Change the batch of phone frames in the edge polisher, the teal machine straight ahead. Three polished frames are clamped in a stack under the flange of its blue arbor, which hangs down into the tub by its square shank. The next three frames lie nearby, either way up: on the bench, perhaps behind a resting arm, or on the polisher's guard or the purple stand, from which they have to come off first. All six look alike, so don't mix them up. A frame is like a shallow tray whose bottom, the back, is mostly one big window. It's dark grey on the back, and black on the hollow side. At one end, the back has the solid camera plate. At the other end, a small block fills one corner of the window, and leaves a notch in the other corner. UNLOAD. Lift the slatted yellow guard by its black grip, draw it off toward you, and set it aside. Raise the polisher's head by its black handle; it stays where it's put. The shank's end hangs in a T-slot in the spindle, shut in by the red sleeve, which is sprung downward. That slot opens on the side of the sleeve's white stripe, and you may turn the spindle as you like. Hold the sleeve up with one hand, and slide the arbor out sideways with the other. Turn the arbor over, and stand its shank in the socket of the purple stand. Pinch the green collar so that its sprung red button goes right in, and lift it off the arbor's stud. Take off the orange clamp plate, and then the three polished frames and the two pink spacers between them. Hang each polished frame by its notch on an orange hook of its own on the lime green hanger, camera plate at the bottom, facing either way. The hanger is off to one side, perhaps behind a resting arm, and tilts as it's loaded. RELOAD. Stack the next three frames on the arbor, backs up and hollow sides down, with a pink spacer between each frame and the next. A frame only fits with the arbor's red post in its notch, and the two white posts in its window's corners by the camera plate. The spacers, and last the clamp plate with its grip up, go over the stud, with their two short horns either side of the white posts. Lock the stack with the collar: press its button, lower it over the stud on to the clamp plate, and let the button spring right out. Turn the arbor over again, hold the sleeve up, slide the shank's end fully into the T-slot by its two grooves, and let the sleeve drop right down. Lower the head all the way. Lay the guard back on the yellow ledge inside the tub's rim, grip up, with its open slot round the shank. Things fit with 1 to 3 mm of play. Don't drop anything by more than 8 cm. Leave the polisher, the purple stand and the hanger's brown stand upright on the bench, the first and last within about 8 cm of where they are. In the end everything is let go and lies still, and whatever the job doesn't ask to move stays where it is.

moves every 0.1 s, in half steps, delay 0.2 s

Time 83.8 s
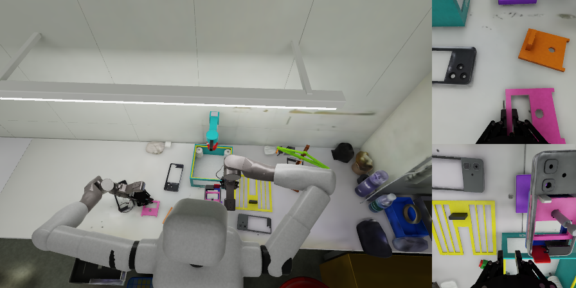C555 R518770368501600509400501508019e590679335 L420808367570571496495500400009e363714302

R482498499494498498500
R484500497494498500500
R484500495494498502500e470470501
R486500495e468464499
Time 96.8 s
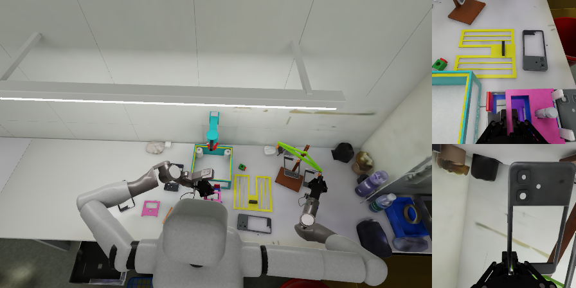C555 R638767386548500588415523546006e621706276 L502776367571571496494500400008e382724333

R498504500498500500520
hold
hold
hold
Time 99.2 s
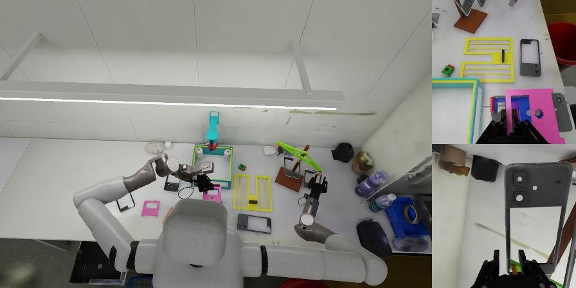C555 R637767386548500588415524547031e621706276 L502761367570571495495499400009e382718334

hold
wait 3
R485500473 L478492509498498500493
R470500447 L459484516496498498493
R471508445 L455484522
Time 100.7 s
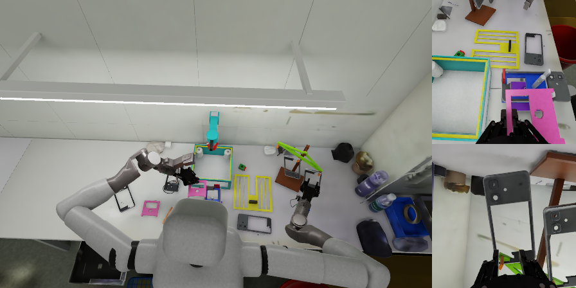C555 R626769381552517583415514551035e620705271 L482759375572569496500495400008e372714323

R475496517497504512500 L455522514498494500493
R473504515493508518500 L445526519498494500493
R459498526493506522500 L429534525498488502493
R475496517497502512500 L455522514498492502493e491508478
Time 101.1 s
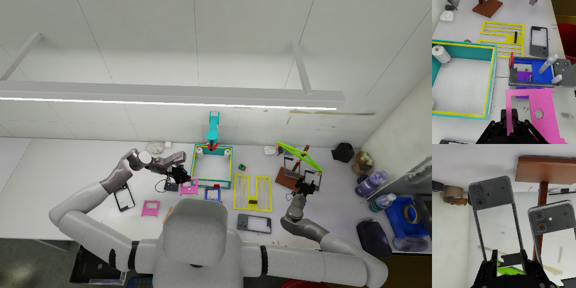C555 R620770384554530579416505555037e620705274 L470763379572569500505494400008e368714318

R473494517497502512500 L455526512498494502493e493510480
R469504513491508518500 L447528518498494500493
R459498522493508520500 L431538523498490502493
R473494517497502512500 L455526514498492502493
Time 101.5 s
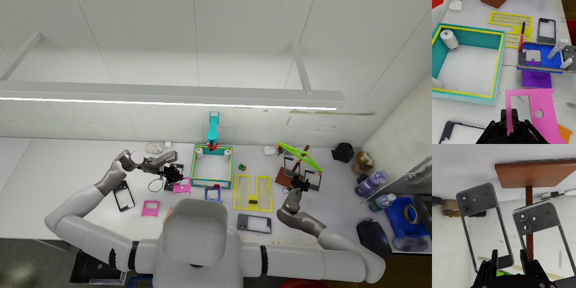C555 R614771387553541574419498559037e621706278 L460767383572569503509494401008e366714313

R473496513497502512500 L455528512498494502493
R466502512493508518500 L445532517500494500493
R457498518493508520500 L431542521500490502493
R471494515497504512500 L454528510498492502493
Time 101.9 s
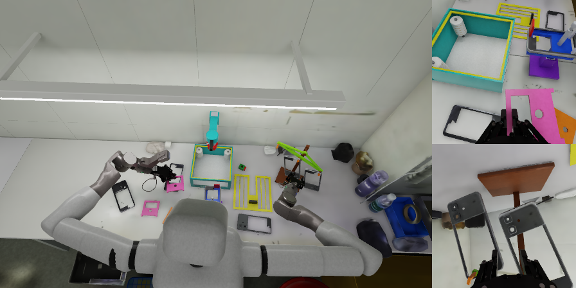C555 R609772389551549571422492562037e621706282 L453771386572569506513495401008e365714311

R472496511497504512500 L456528510498494502493
R466504508493508518500 L447534516500494502493
R459500512493508520500 L431544521500490502493
R474496511497504512500 L454528510498492502493
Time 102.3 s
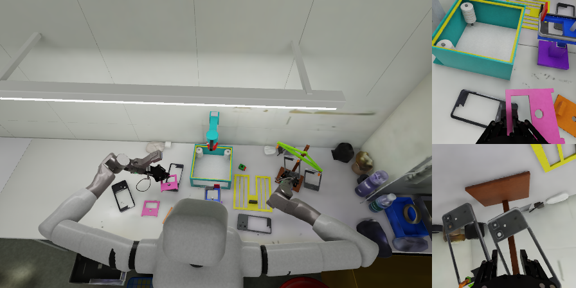C555 R602772391548559566426486566037e620706288 L443777390571570510518496402008e365714309

R474496509497504512500 L454530510498494502493
R466502504493508518500 L447534516500494502493
R456498508493510520500 L435544521500492502493
R474496507497506512500 L460528510
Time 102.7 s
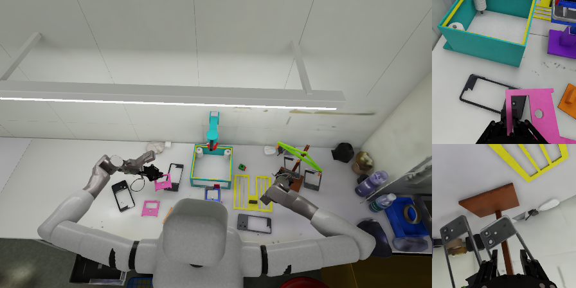C555 R596773391543567560432481570037e620706293 L433782394570570514522497403008e364715308

R470498507497506512500 L458530510498494502493
R462502502493508518500 L449534516500494500493
R452498504493508520500 L435544519500492502493
R472498503497506512500 L458530510
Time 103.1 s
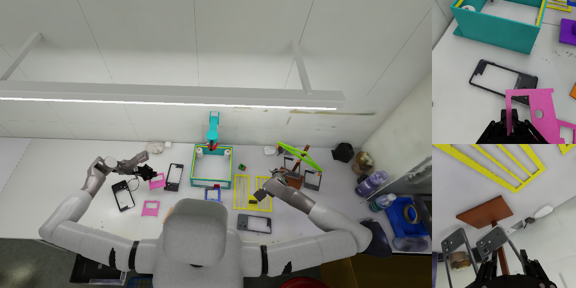C555 R588773392537575555438476575037e618705298 L424787398569570517526498404008e365716308

R470498501497506512500 L460528510498496500493
R458502496495508518500 L451534516500496500493
R450500498495508520500 L435542521500492502493
R470500501497506512500 L460530510
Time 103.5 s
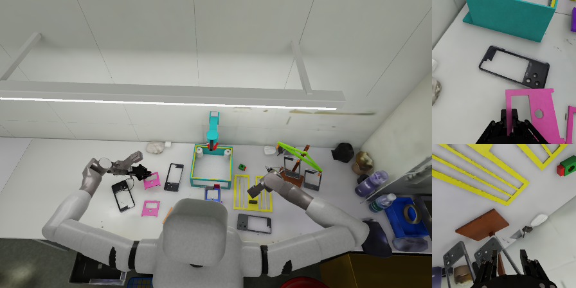C555 R579773391530582549447472580037e617705303 L413794402568570521530499405008e366718311

R468500497495506514500 L474542503
R452504492491508520500 L478562503
R446502492493510520500e491486524 L472574503498498500493
R440502491491510522500e489484527 L482548499
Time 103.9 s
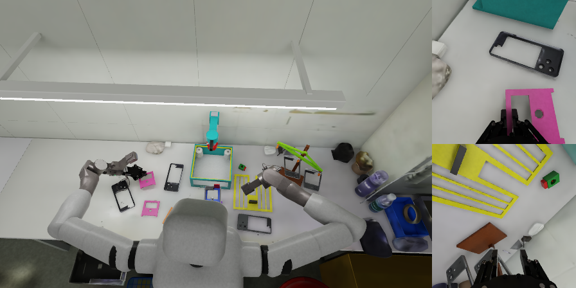C555 R572773390522587545453469583037e616705306 L407800405568570523532500405008e368721313

R434498491491510524500 L492520494
R446498494495508520500 L498504496
R446500490493508520500 L500504496
R435502483489510525500 L500504496
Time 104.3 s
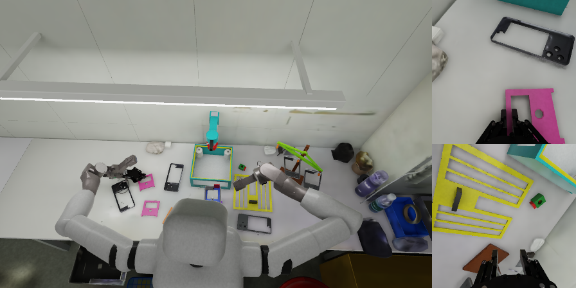C555 R559774388510592538465468588037e614703311 L404807405567570523533500406008e370725316

R441500487491508520500 L500504496
R441502487491506520500e491492518 L500502498
R433502485491508522500e489492521
R441498487493508518500
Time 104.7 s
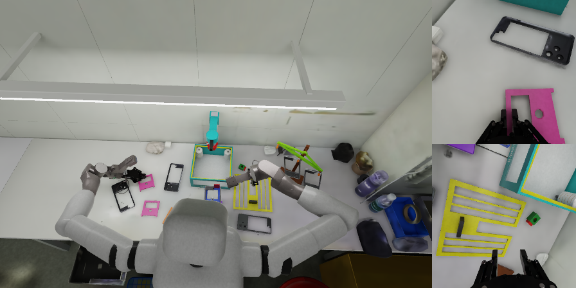C555 R547773385497595531476469592037e612704314 L404807405567570523533500406008e370725316

R437498485489506521500
R431500481487506523500
R435500485489508521500
R433500485487508521500
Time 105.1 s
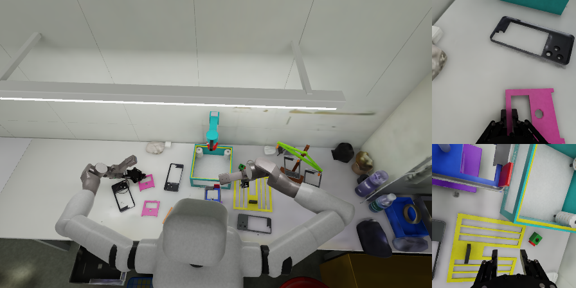C555 R533773381483595525486473595037e610704318 L404807405567570523533500406008e370725316

R431500485485508521500
R433500485487506519500
R433500485485506519500
R433500485485506521500
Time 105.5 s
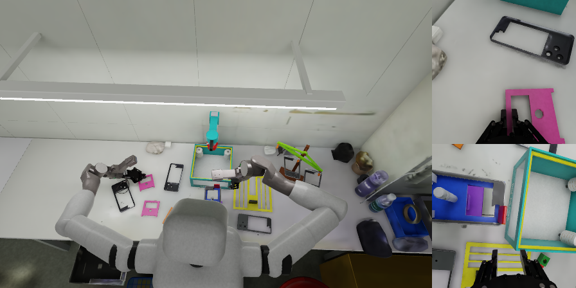C555 R518772378468593517496481598037e607708323 L404807405567570523533500406008e370725316

R439500489487506519500
R462504492490504510500
R468502495490504508500
R468502495490504508500
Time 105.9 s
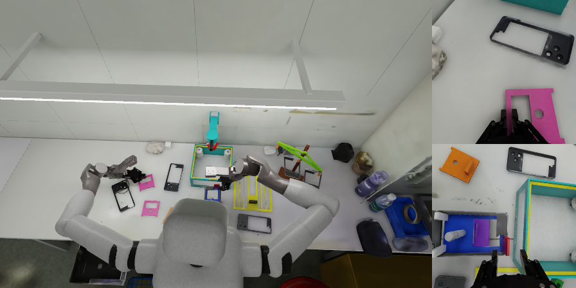C555 R506771376458590510501489599037e603712327 L404807405567570523533500406008e370725316

R470502495490502506500
R476502495492502506500
R480502497494502506500 Le500490506
R484502497494502504500 Le500490506
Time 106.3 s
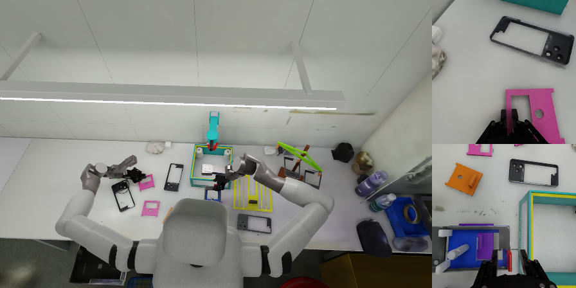C555 R501770375453588506503495600037e601715329 L404807405567570523533500406008e370725317

R484502497494502504500 L496498502
R484502499 L496498502
R486504497496502502500e494496506
R488502497496502502500e496494506
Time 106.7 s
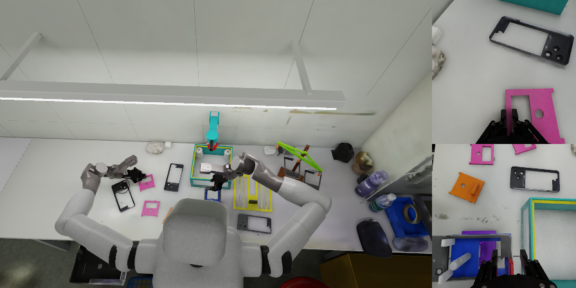C555 R498770375451587504505498600037e600716330 L404807405567570523532500405008e370724317

hold
hold
hold
hold
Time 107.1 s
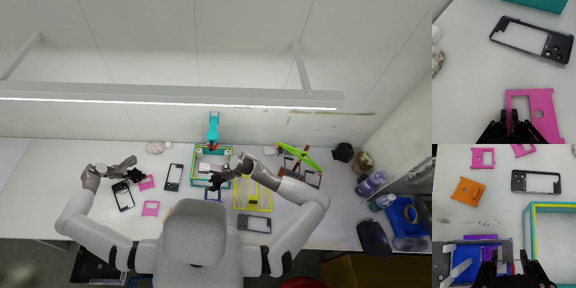C555 R496770374449586503505499600037e599716331 L404808405567570523533499406008e370724317

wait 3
R500520500500498500500 L498500500500500500514
R498538500498496500500 L498498500500500500506
R500542496 L498498498500500500511
R500534496 L498498498498500500505
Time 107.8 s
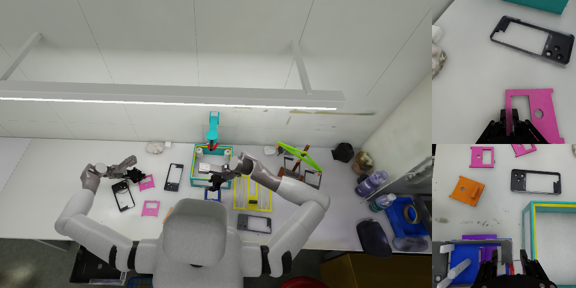C555 R496772375449586503505499600037e599716331 L404808405567570523533500406013e370723317

R500518498 L502468498498496500500
R500508498 L504440498500494500500
L506446500
R500502498500498500463 L532482507502484502500
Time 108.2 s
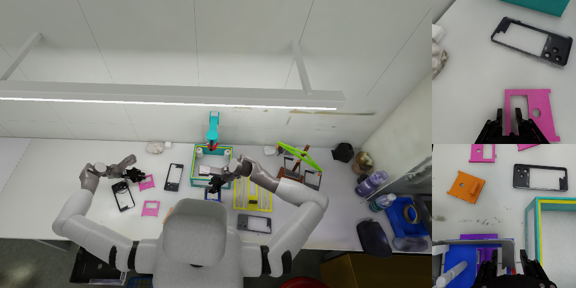C555 R496777374450586502504500600037e598718331 L403804404567571524535498406020e369722315

R500502498500500500463 L561510511500470504500
R500500498500500500476 L554512496498482500500
R500500500500500500479 L548508490498482498500
R500500500500500500479 L542508500502468500500
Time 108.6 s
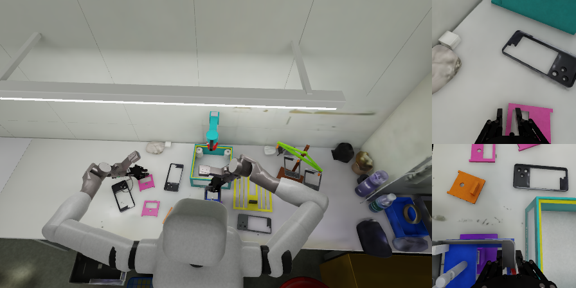C555 R496778374450586502504500600022e598718331 L411800407562571534548500412020e365718309

R500500500500500500479 L556508491502468500500
L551508488500468498500
L546504490500466498500
L542502490500466498500
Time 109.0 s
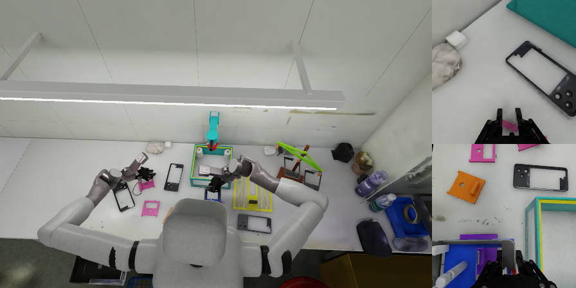C555 R496778374450586502504500600022e598718331 L418801408552570548567502426020e364717305

R500480500 L541500488500468496500
R500460500 L539502486500468496500
R498446502 L539502486498466498500
R500444504 L543500484498468498500
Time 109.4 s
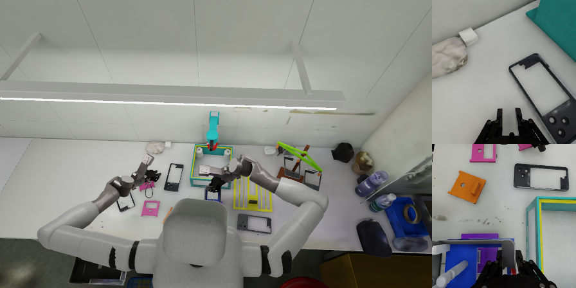C555 R496776374450586501504501600022e598717331 L424801408538569561585501447020e364718304

R500448504e504468504 L541498486498472498500
R500456504 L534500488498476496500
R502466504 L528500491498480498500
R500480502 L520502493498490498500
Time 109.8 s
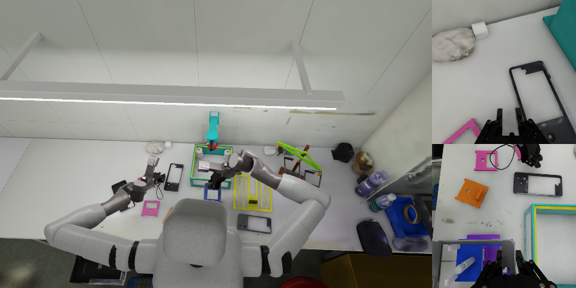C555 R496765374449586501504501600022e598713332 L430801405521570568596500471020e365722306

R500482502 L520500495498492498500e508522506
R500482500 L512500495498488500500e510524506
R498478502 L520502493498490498500
R498480502e502476500 L518502493498492498500
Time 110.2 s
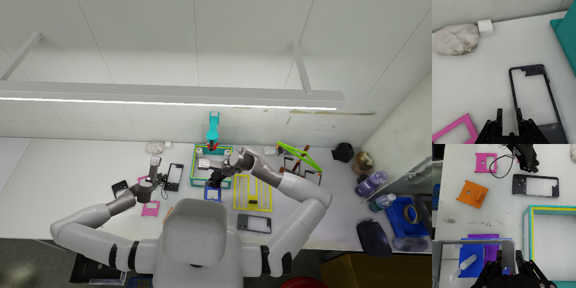C555 R496762374450586501504501600022e598710332 L432801405515571569598500479020e367725308

R498480502e502474500 L516500495498490500500
R502482506 L514500495498490500500
R502486504 L514500495
R502492502 L510502498
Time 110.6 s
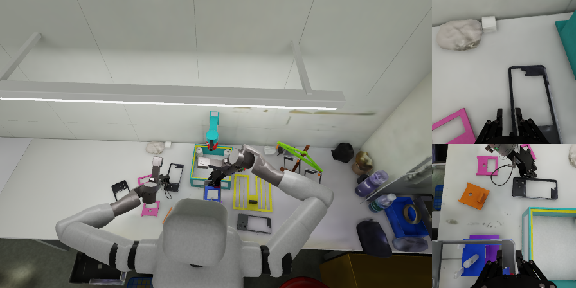C555 R495759374449586501503501600022e598707333 L433801404509572569599500487020e369728310

R500496502 L506502500
L504502500
hold
hold
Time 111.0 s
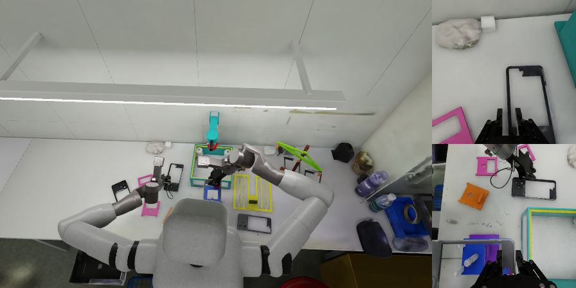C555 R495758374450586501503500600022e599706332 L434801404508572569599500488020e370730311

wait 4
R522480509512502495490 L502514500
R545462520524504489490 L502528500
R541462518524504489490 L502530498
R541466520524504489490 L500524496
R551468528529506485490 L500520498
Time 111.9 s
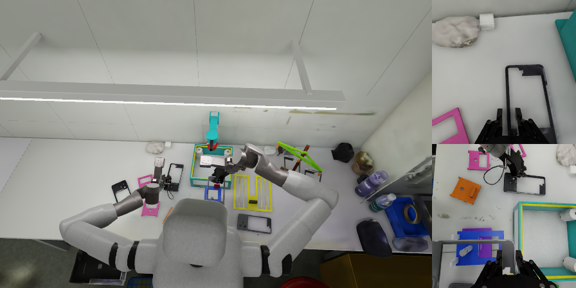C555 R501754377454588511506491599022e601703330 L435804404509572569599499488020e370731311

R541474524522504489490 L500516498
R539482524522502489490 L500512498
R552484536527504487490e521472469 L500508498
R541488526522504489490e517476475 L500508498
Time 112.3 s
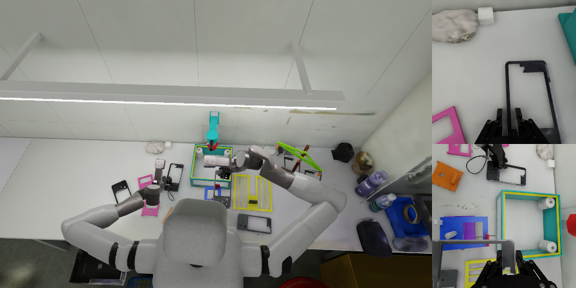C555 R510747383463588530507471595022e605698325 L435807404509572569599499488020e371732312

R543492528522502489490 L500504498500500500480
R552496538527502487490 L500502500500498500480
R541498528520502489490 L500502498500500500490
R539502526520502489490 L500502498500500500495
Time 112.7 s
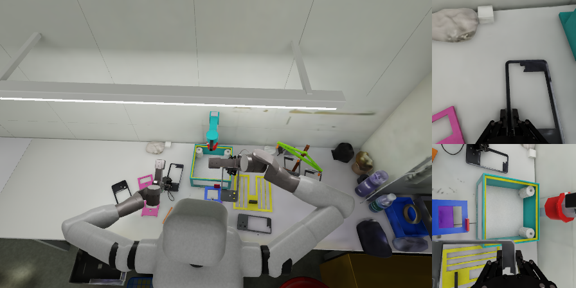C555 R519745389470585544506455589022e608696321 L435808404509572569599499488008e371732312

R550504538529502487490 L498502498500500500495
R539508524520502491490 L498502498500500500495
R539512520520500491490
R552508534529500487490
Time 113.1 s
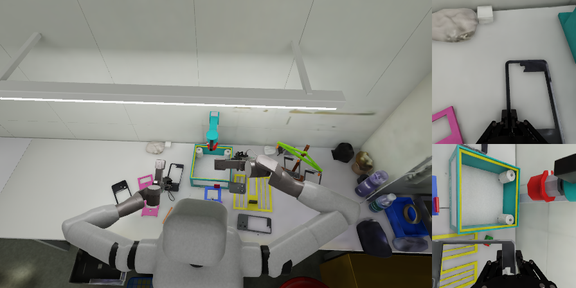C555 R529745397479577560503439579022e612697315 L435808404509571569599499488006e371732312

R539514516518502491490
R539514514518502491490
R551508526529500487490
R563512523531502487490 L498472500
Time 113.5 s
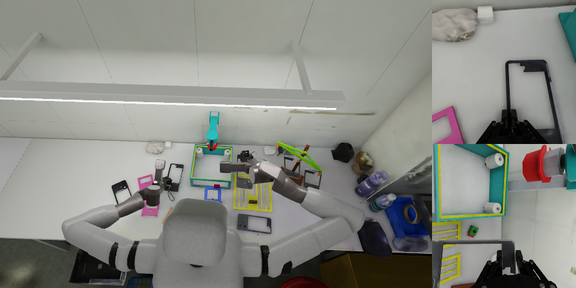C555 R537744404484565574498425566022e615699309 L435808404509571569599499488006e371732311

R561514517531502487490 L500442500
R561510511531502487490 L502446508
R560510507531502487490 L503470512
R536512500518502493490 L500492506
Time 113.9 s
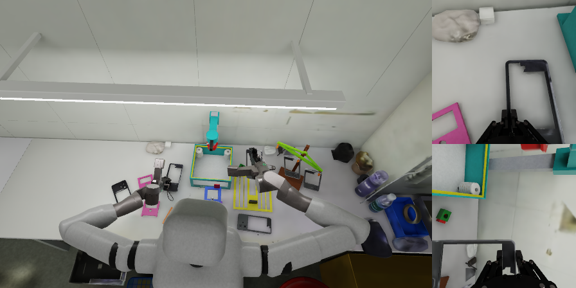C555 R548743409490547588492412546022e617702302 L435803402509573568599499488006e370730311

R530512497514502495490 L500492506
R534498500520500493490 L502492506
R538506498518502491490 L502492506
R524508497510502496490 L502494504
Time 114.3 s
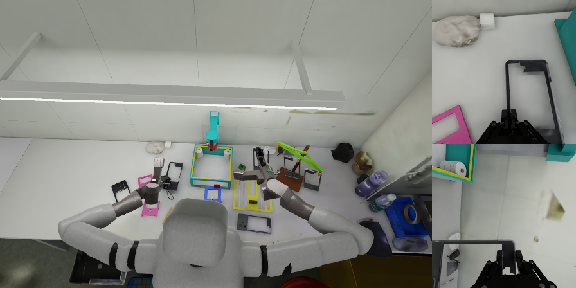C555 R557742411494529595486405528022e619705295 L435802403509572569599499488006e370730311

R518508497506502496490 L502496504
R520500497510500496490
R522502497510500496490
R520504497508502496490
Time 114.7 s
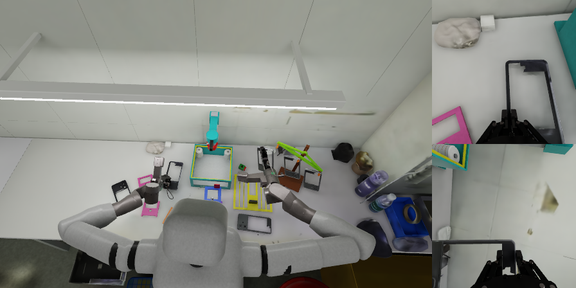C555 R561741411495522597483404521022e620706292 L435801403509572569599499488006e370730311

R516504497506502498490
R514502497506500498490
R516502497508500496490
R512504497
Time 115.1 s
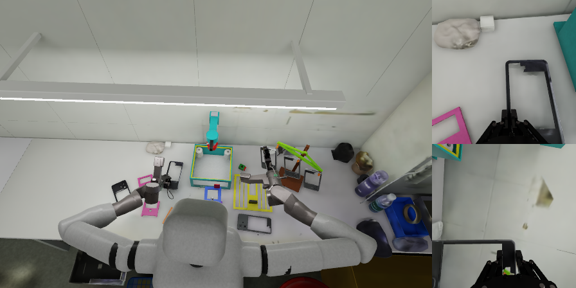C555 R565740411496515599480403514022e620706290 L435801404509572569599499488006e370730311

R506508498
R502506498
R500504498
R500504498
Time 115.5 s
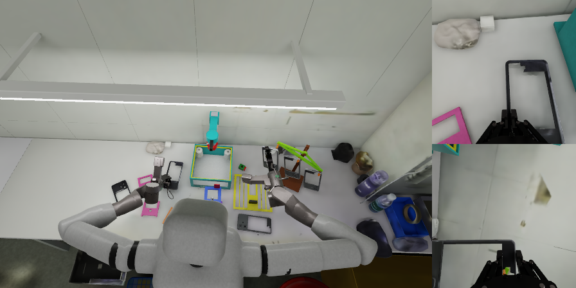C555 R566740410497512599479403511022e620706289 L435801404509572569599499488006e370730311

R500504498
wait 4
R509502520502500500490
R520502539504500498490
R524502545
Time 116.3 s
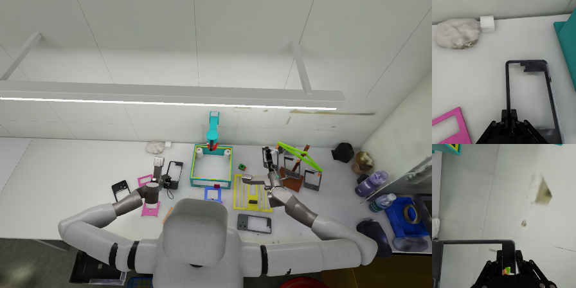C555 R567741411496512599479403511022e620706290 L435801404509572569599499488006e370730311

R522500543
R513512525
R506524510
R502538500
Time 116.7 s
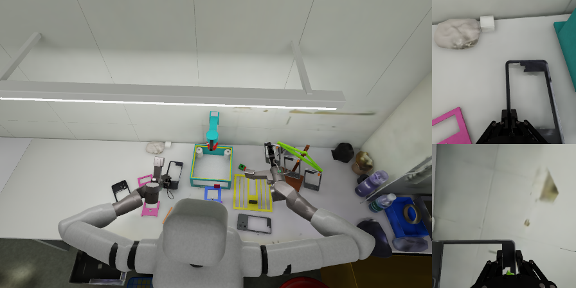C555 R571742419497511599478403510022e619707294 L435801404509572569599499488006e370730311

R504538498
R504532500
R502520500
R502516500
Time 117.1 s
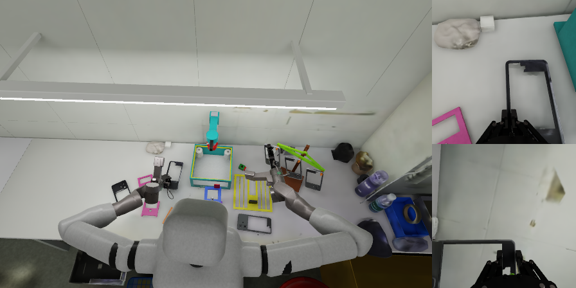C555 R571749419497511599478403510022e619707296 L435801404509572569599499488006e370730311

R502514500
R504518500
R504516498
R504518498
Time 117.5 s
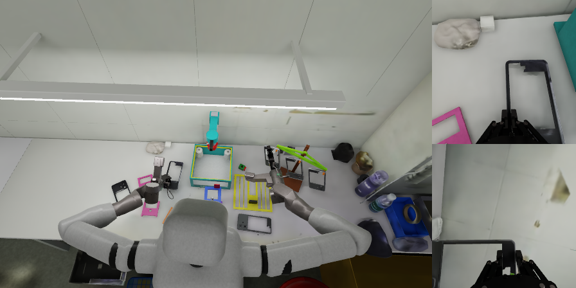C555 R572751418497511599478403510022e619708296 L435801404509572569599499488006e370730311

R504516500
R502512500
R500504500
R500502500500500500529
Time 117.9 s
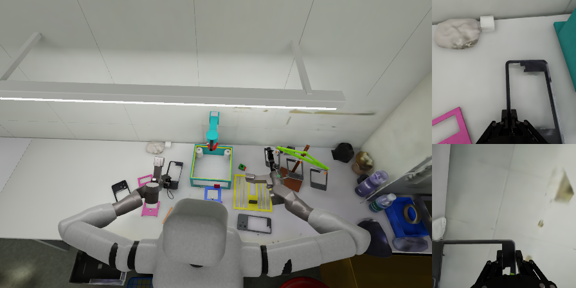C555 R572754418497511599478403510022e619709297 L435801404509572569599499488006e370730311

R500500502500500500529
R500500502500500500524
R500500502500500500506
hold
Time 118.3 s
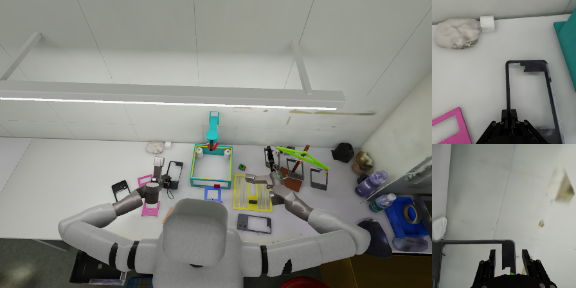C555 R572754418497511599478403510047e619709297 L435801404509572569599499488006e370730311

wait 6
R489500472 L500498498499500488495
R475498445 L502498496497500476495
R473502441498498502500 L494500494497500478495
R456504466490494508500 L494500496499500478495
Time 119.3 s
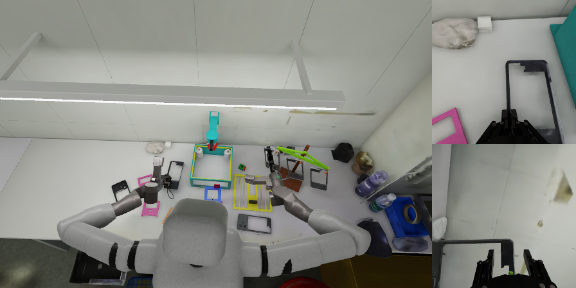C555 R570754413497510599478403510050e619709296 L437800403516571569599490488006e369728309

R437502485487492515500 L496500494499498474495
R428492495489490517500 L494502494497498478495
R426492497487488519494 L496502494497500476495
R426492497483486521494 L500498496499500472495
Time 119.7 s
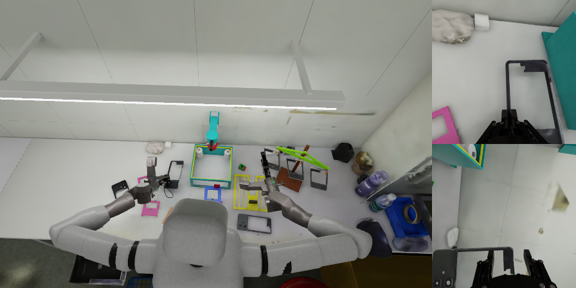C555 R561755409492517598484403516050e619708294 L437800403527568568596474488006e366725305

R440488499487488517500 L494500496499498478495
R442484499487488519500 L498500494497500476495
R432486495483484523500 L504498492497500468495
R452484496491488514500 L494502496499498480495
